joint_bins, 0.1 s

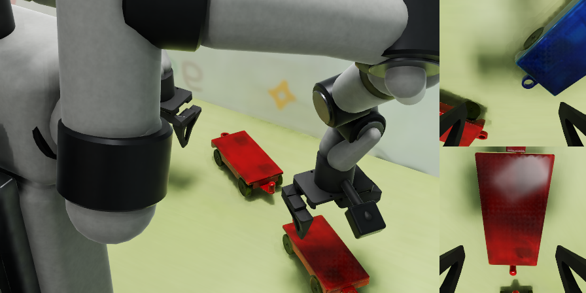R joints -74 44 -101 -89 -116 -43 10, 364 -216 95, 4 3 -100, -80 60 -2, 89. L joints -60 38 -75 -81 -53 -43 -48, 433 141 94, 6 -1 -100, -1 100 -1, 89. Camera -364 -460 792, 69 42 -59, 52 -86 0

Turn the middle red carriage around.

128 128 128 127 128 128 128 254 132 116 132 130 146 166 109 255
